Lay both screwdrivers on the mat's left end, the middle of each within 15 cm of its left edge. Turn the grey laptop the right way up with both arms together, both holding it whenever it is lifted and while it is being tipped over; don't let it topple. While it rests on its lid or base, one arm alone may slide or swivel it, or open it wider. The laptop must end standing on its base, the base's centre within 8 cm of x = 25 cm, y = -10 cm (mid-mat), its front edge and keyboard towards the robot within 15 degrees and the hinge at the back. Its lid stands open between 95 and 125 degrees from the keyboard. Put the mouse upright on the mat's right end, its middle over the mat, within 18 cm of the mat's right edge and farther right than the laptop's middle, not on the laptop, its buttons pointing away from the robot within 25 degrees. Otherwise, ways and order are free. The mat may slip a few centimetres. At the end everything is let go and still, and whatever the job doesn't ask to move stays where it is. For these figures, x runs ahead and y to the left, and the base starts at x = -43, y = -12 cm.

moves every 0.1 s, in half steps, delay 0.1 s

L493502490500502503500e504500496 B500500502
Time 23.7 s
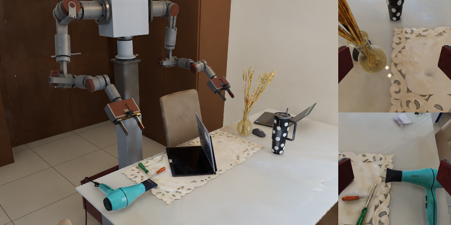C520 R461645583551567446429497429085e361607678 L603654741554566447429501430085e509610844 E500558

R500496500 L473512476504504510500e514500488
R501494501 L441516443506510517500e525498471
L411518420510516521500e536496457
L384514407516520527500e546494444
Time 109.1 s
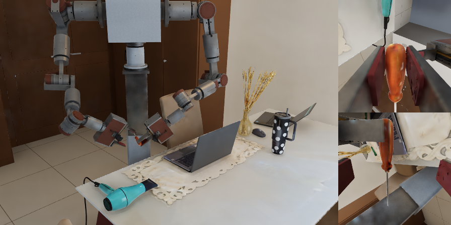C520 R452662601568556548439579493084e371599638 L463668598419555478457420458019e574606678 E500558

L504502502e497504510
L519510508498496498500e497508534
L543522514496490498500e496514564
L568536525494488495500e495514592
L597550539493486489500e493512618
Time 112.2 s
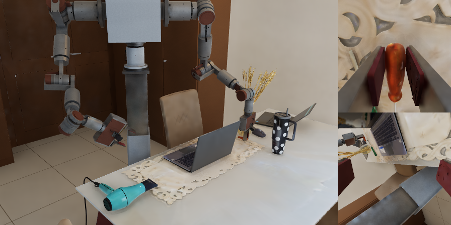C520 R452662601568556548439579493084e371599638 L623707694500600500441500419019e565600741 E500558

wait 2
L502512500
L502524502
L500528502
L500526500
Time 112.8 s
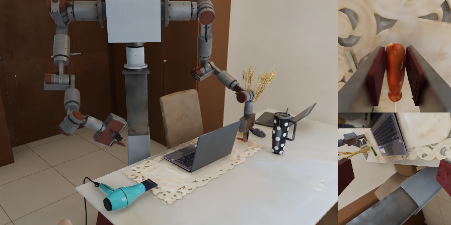C520 R452662601568556548439579493084e371599638 L623711694500600500442500419019e565600740 E500558

L500526500
L502524500
L502516500
L500512498
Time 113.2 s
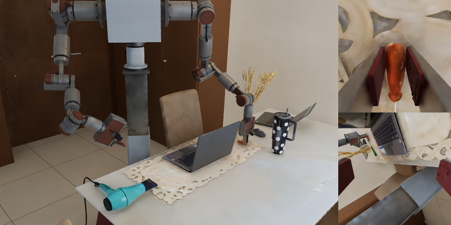C520 R452662601568556548439579493084e371599638 L624716695500600500442500419019e566601738 E500558

L500506498500502500517
L500500500500502500517
L500500500500500500506
hold
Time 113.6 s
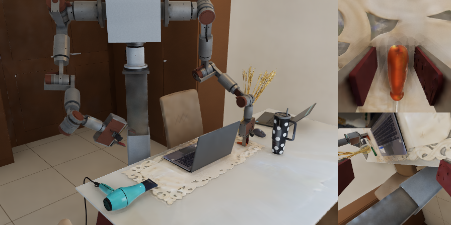C520 R452662601568556548439579493084e371599638 L624717694500600500441500419035e566601737 E500558

hold
hold
L500488500
L500476500
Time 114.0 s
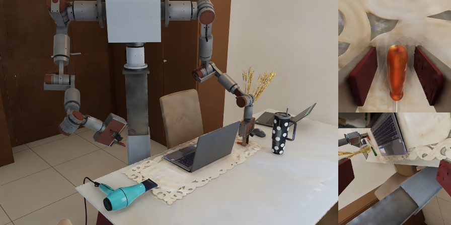C520 R452662601568556548439579493084e371599638 L624717694500600500441500419035e566601738 E500558

L500472500
L500474502500500500540
L500474500500500500540
L500472500500500500529
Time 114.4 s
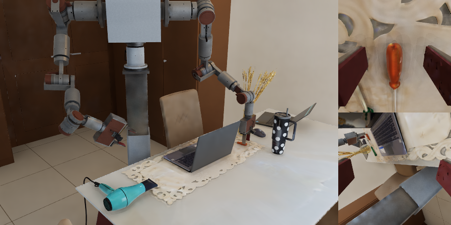C520 R452662601568556548439579493084e371599638 L624711693500600500440500420065e566600740 E500558

L500472500500500500509
L498474502
L500486502
hold
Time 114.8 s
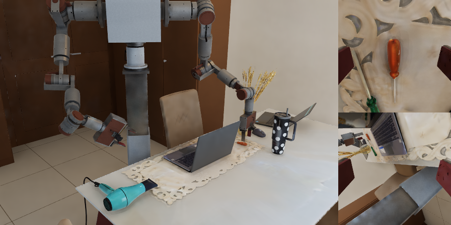C520 R452662601568556548439579493084e371599638 L624705693500600500440500420083e565599742 E500558

hold
hold
L505502507502502500500e504500498
L522508522506510501500e519500494
L544516544514520501500e540498486
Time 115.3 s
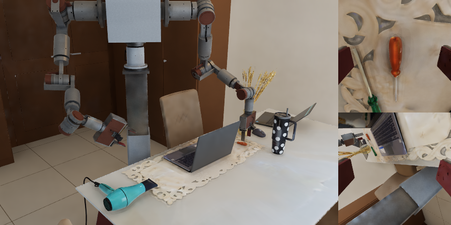C520 R452662601568556548439579493084e371599638 L624706695500600501439501421083e566599742 E500558

L566516563520528504500e560496478
L579510574522532506500e573492473
L589500581523532508500e579488469
L588492587523532510500e580484465
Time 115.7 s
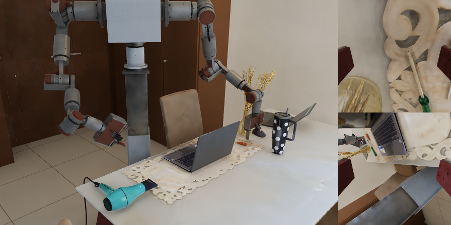C520 R452662601568556548439579493084e371599638 L639709710498599517422509438083e578598738 E500558

L589482583521530512500e579480467
L579474576519524512500e573478467
L564472564515518511500e559480471
L546476545511514509500e546482478
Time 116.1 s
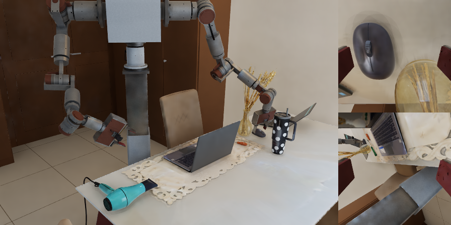C520 R452662601568556548439579493084e371599638 L656705728494594533410509457083e594594731 E500558

L526484525506508505500e525488488
L511492507e511496495
hold
hold
